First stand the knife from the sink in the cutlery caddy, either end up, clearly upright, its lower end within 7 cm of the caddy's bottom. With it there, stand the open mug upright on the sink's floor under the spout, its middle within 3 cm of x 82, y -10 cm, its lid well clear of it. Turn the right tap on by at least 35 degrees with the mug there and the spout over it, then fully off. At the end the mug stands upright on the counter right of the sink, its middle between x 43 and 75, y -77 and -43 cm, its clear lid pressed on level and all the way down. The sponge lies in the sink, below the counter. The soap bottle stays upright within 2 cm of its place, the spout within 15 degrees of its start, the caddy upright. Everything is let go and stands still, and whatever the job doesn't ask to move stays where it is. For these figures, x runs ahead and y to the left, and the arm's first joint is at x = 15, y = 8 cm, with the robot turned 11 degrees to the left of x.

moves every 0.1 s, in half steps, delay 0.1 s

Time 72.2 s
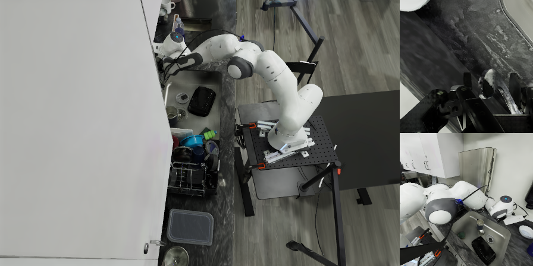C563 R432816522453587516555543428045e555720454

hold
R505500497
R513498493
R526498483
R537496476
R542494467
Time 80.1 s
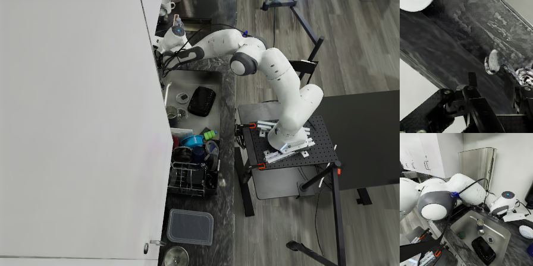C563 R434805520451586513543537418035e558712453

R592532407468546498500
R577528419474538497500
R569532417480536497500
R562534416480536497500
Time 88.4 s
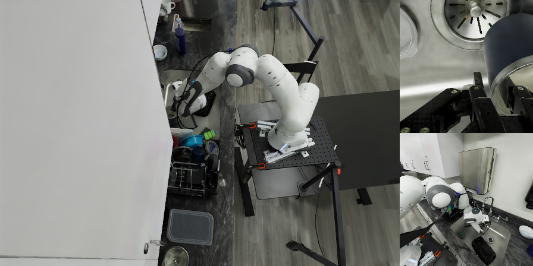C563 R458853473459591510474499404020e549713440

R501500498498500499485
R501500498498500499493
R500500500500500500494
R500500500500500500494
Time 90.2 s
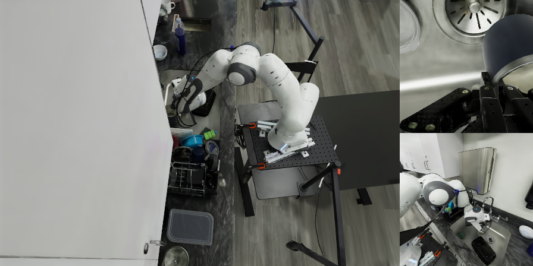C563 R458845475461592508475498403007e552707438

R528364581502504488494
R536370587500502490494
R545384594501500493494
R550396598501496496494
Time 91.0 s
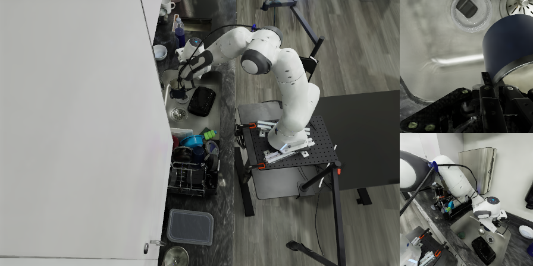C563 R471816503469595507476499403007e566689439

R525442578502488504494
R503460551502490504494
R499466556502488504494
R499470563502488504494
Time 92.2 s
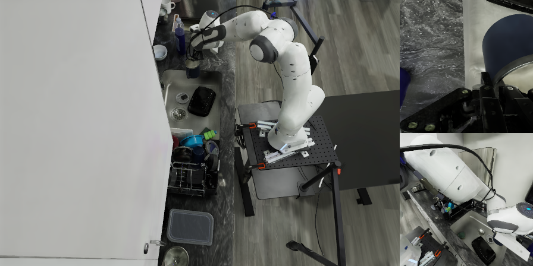C563 R492805532469595502490499400007e577687450

R497510590502484507494
R490508577502488507494
R492508581502488507494
R493510586502488507494
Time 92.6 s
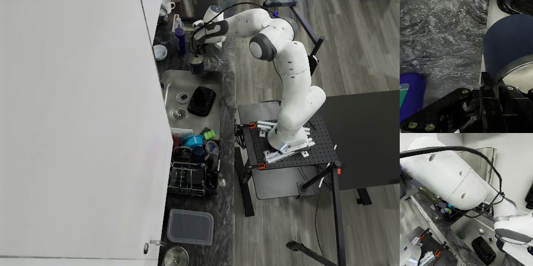C563 R497806541469595500497499400007e578691456

R498510596501486508494
R491508579502488507493
R494508585502488507494
R492508583502486507494
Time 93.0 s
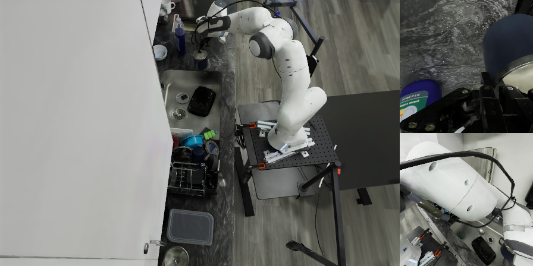C563 R502807551469595498502499400007e580695461

R493508586502486507494
R487506574502488507494
R485514567505490507494
R480520558503490505494
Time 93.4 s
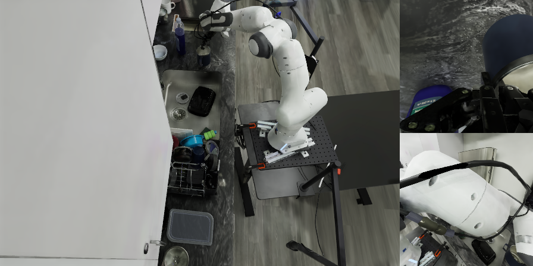C563 R507808559469595496507498400007e581700466

R477524551503490505494
R472526542503492505494
R470526535503494505493
R469526526503496505494
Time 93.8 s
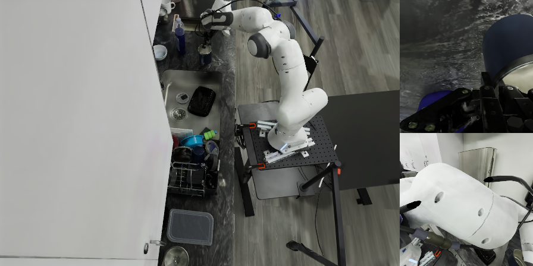C563 R508811564469595495510498401007e581705469

R468524521503498505494
R469522519503498505494
R470514522505498507494
R471510523505498507494
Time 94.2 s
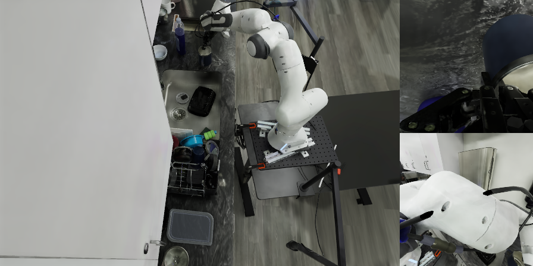C563 R508814564469595494511497401007e581707470

R470508525505498507494
R470508525505498507494
R470510522505498507494
R470508522505498507529
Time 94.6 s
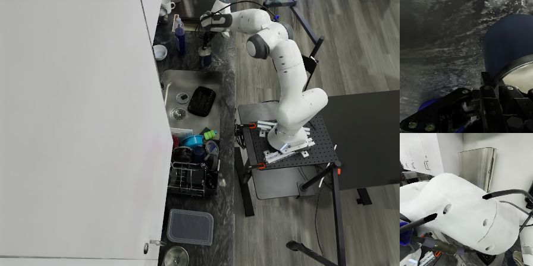C563 R508815564469595494511497401007e580708471

R471506520505500507529
R470504522505500507528
R471508520505500507519
R474510517505500507511
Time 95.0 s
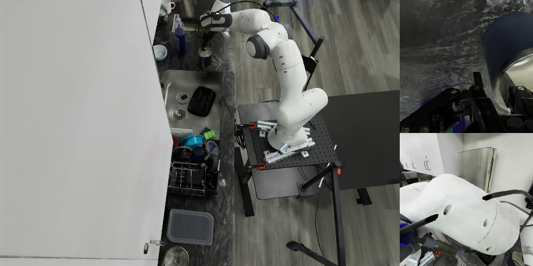C563 R507815565469595494511498401029e580708471

R478512515503500505500
R483512515
R489510514
R493504509
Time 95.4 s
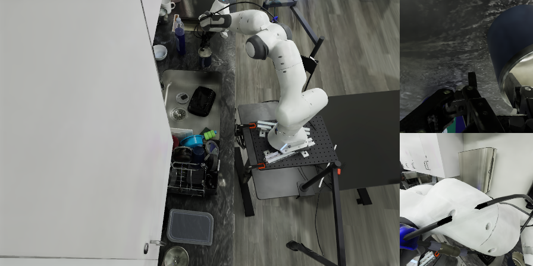C563 R505816566467594495512499401035e580710472

R496500505
R497496500
R498496499
R500496497
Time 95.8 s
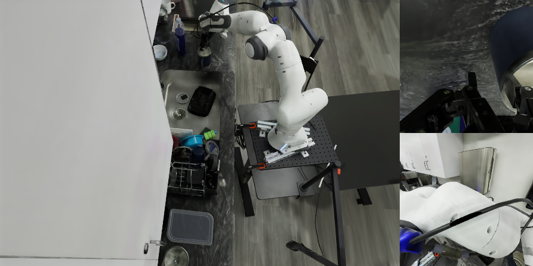C563 R504817567466594496512500401035e580712472

R500496497
R501498496
R501498496
R502498497
R502498497
R502498497
R502498497
R502498497
R502498497
R502498497
R502498497
R502498497
R502498497
R502498497
R502498497
R502500497
R504500495
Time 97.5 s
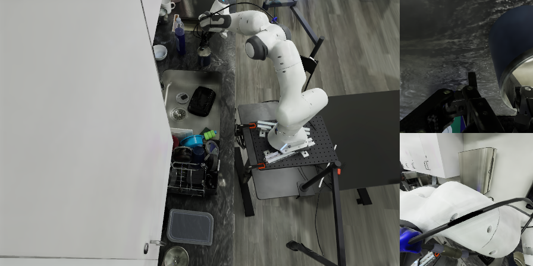C563 R504816567466594496511500401035e580712472

R504502495
R502502497
hold
hold
hold
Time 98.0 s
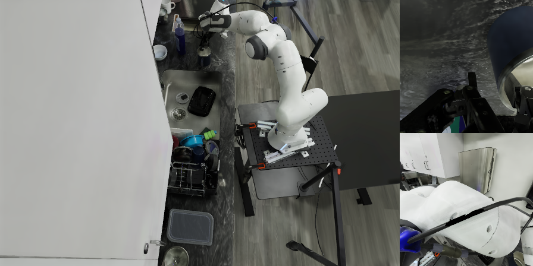C563 R504816567466594496511500401035e580711472

R501480498
R500460500
R489428478500498497506
R480406454499494494506
R471412431499492492505
R468428415499492489500
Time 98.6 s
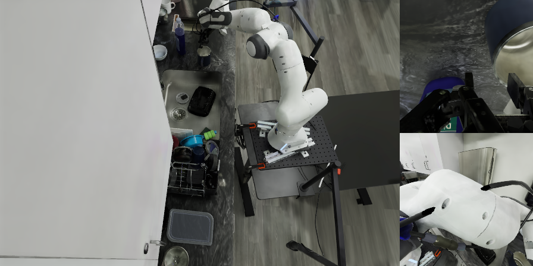C563 R501807565465594496514501401042e580706469

R473448409498494486500
R488472429497496485500
R491496431498496483500
R491512431501494483500
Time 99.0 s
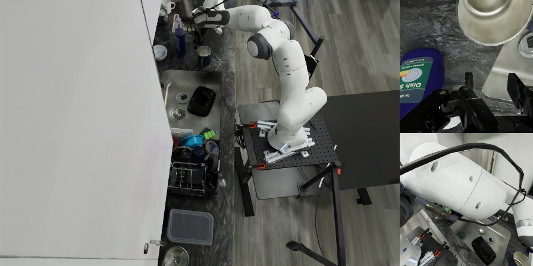C563 R494798552467594494519500402042e578698462

R483524425502492481500
R485520442502494484500
R483530448507494485500
R485542455508494486500
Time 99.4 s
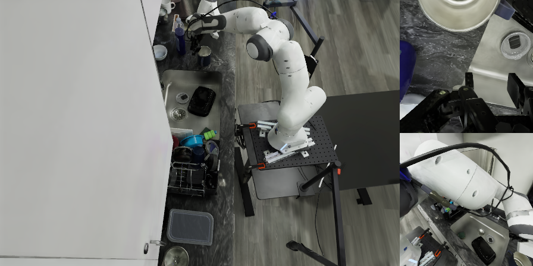C563 R490800541473596490524497403042e576695458

R483556454510492485500
R485548465510494487500
R481554467510494487500
R479560468510494487500
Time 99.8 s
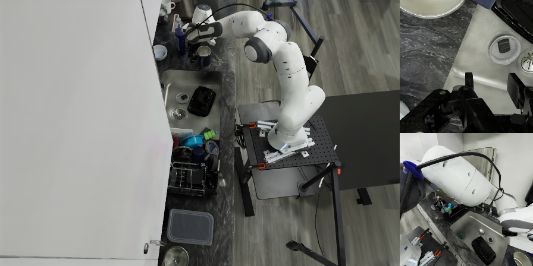C563 R487807531478597490530497405042e573695456

R476570466511492486500
R477564477512494489500
R473568476512494489500
R471572475512494489500
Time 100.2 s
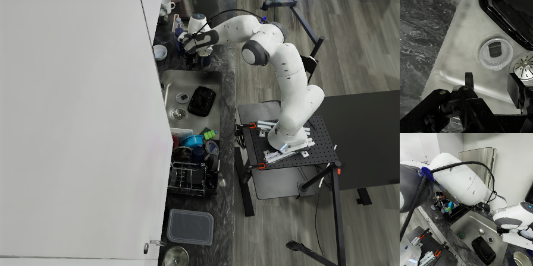C563 R485815523483598490535497406042e570696454

R468578472513492487500
R472566480512494489500
R471570482513494490500
R471576482513492490500
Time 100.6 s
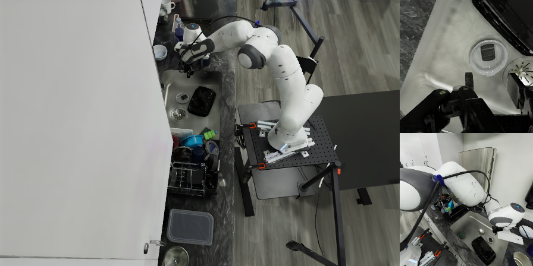C563 R482824516488599492540497408042e565700452

R471584479513492490500
R473572486512494492500
R473578489512492492500
R472584490512492492500
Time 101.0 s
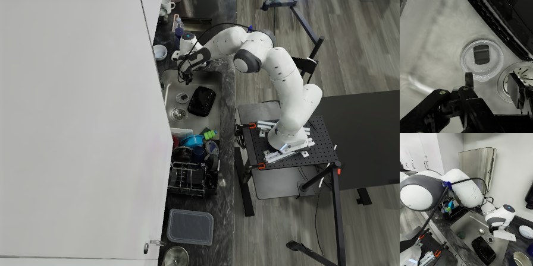C563 R479834510492599493544497410042e561704451

R469590494512490492500
R469580501512492492500
R468576505511494493500
R467568512512496494500
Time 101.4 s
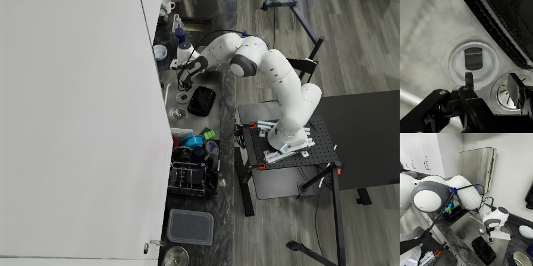C563 R479844504496600494549497413042e557709450

R469560516511496496500
R471554518511496496500
R471548518510496497500
R472542519510498497500
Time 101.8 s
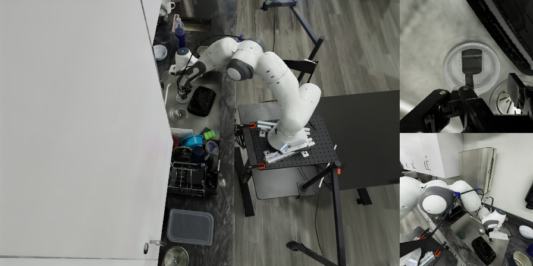C563 R478851503499600495552497415042e554714449

R474538517510498497500
R474536517510498497500
R474536517510498497500
R474536517510498497500
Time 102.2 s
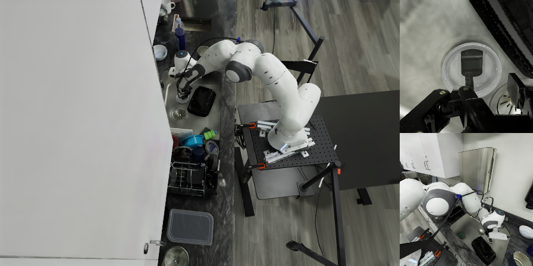C563 R477855502500600496554497416042e552717449

R475532519510500497500
R477526520508500499500
R478520521508502499500
R480518522508502499500
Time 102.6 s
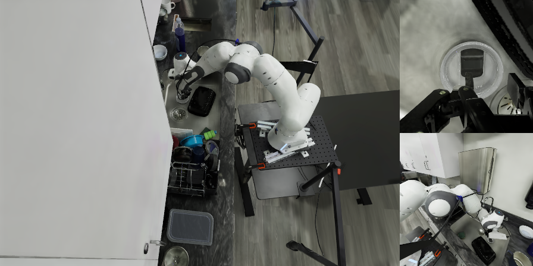C563 R476857501500600496555497416042e552719449

R481516521508502499500
R481516521508502499500
R481514518507500501500
R482508513
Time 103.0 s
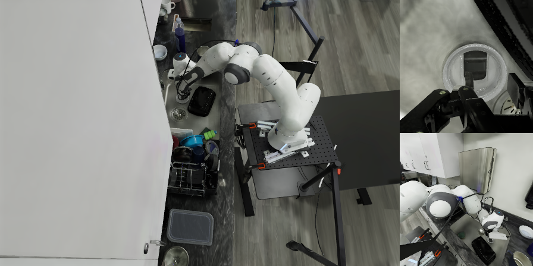C563 R476858502501600498554498416042e551721449

R487502510
R492498507
R498496503
R500496500
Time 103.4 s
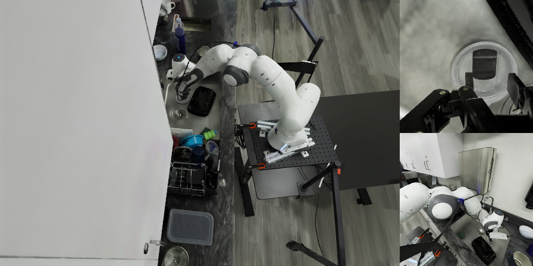C563 R474860504500600500554500416042e550723449

R504496498
R504498498
R504498498
R504498498
R502498497
R502498497
R502498497
R502498497
R502498497
R502498497
R502498497
R502498497
R502498497
R502498497
R502504497
R500512497
R498524499500496500500
R494534501
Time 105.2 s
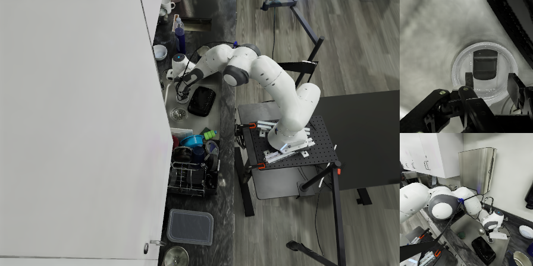C563 R474860504501600500554500416042e550723450

R492534501
R489538504
R485536506
R481536508
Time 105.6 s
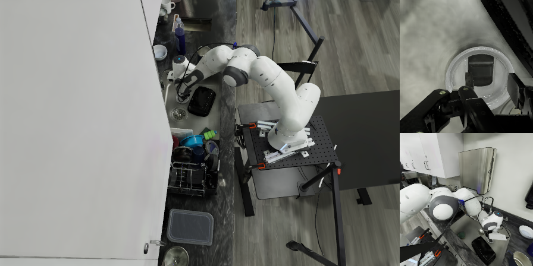C563 R476863503502600499555498416042e550725450

R480530509
R480528509
R481524508
R481524508
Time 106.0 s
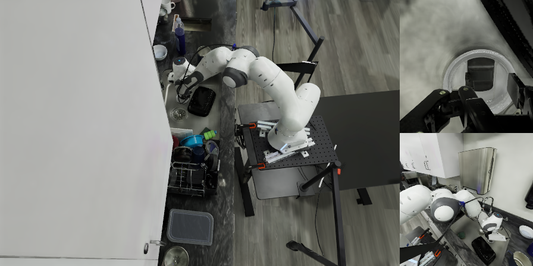C563 R476866503502600500555498416042e550727450

R482524506
R482524506
R482526506
R482522506
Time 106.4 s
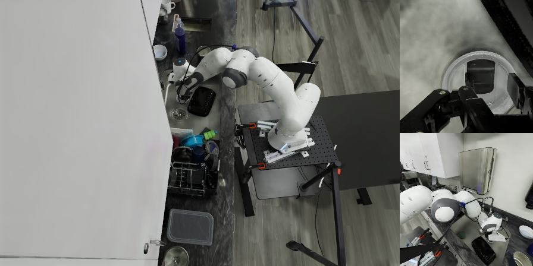C563 R476867503502600500555499416042e549728450

R482522506
R483522505
R483520505
R483520505
R483520505
R485520503
R486520504
